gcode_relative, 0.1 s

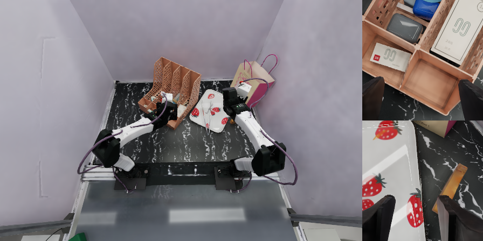R 353 -313 230, 71 -54 -46, -60 -80 1, 37. L 336 92 159, 84 -9 -54, -10 -99 0, 68. Camera -196 10 951, 51 0 -86, 0 -100 -1

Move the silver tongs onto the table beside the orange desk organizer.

T1 G91 G1 X-0.4 Y-11.7 Z9.5 A-0.6 B-0.3 C-2.4 S36.0
T2 G91 G1 X-1.1 Y-12.9 Z-3.9 A0.2 B0.4 C0.0 S68.4
